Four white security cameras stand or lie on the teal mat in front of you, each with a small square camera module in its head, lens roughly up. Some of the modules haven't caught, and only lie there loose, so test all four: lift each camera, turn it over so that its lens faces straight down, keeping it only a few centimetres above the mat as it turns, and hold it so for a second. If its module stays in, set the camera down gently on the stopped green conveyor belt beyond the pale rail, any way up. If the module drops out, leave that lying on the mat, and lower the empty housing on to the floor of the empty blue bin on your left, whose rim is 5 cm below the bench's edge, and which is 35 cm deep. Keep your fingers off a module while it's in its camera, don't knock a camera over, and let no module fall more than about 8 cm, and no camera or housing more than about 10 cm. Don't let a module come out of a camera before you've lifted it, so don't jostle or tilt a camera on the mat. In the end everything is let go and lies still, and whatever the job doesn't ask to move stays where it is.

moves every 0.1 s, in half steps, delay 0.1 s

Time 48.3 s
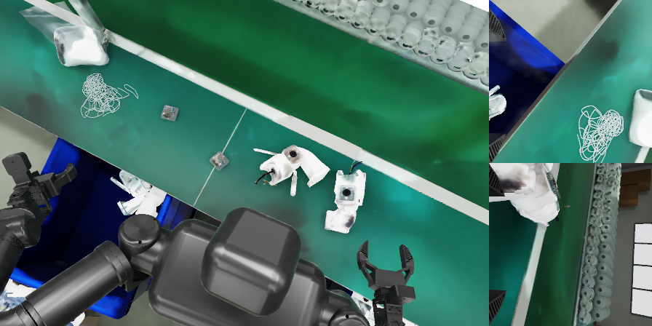C577 R595755255513528595599497487094e533708137 L352762305484578561597500525094e386655210

R476516505504506501500e507482493
R476514505504504501500e518476490
R474516503504502501500
R474516505504504501500
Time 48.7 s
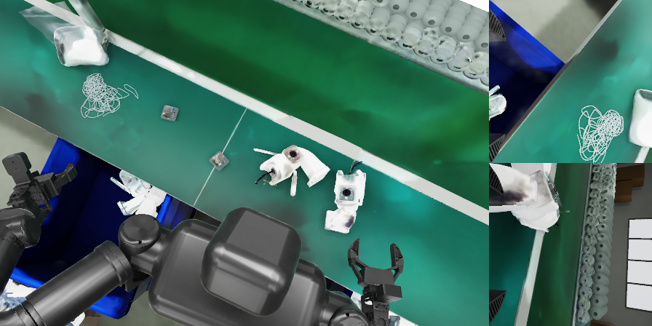C577 R591758256516525595599497484094e533706137 L352762305484578561597500525094e386655210

R477516507504506501500e515490495
R475512509506506501500e531488490
R469518506505504503500
R473518505505504503500
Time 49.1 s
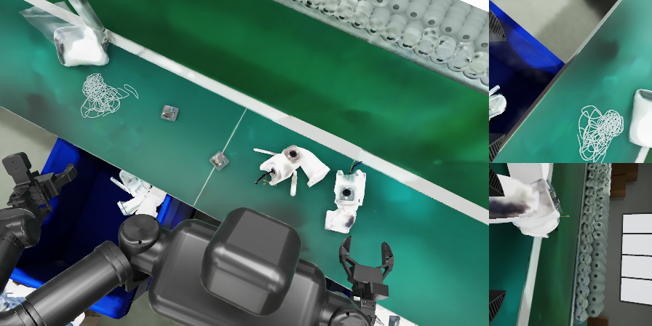C577 R586760257520522596598499480094e535706136 L352762305484578561597500525094e386655210

R477514507504504501500e522502496
R481512508504504499500e537498493
R475514507
R479514506500502502500
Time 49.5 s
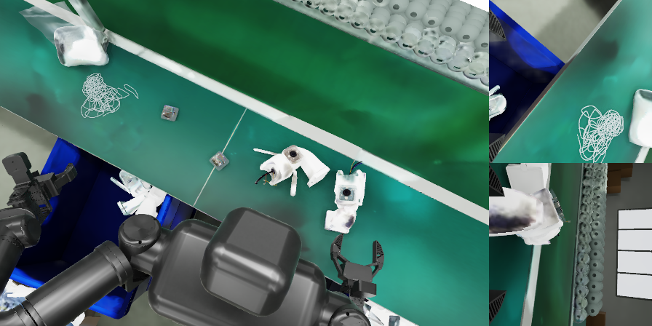C577 R581763259522520596598499478094e539706136 L352762305484578561597500525094e386655210

R485510505e536500495
R487508505e552496494
R481510506502498500500
R484510503
